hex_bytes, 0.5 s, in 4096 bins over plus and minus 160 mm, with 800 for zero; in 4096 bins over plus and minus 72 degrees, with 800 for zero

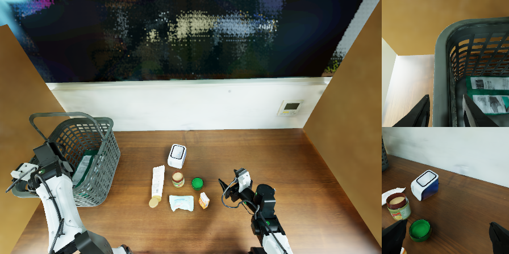R 154 685 344, -51 22 83, 85 1 52, 79. L -559 585 255, -78 63 -1, 0 2 100, 35. Camera 894, -1 73 69, 100 2 0

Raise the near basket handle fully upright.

8008008008008008003307F97FE805800800800ABA
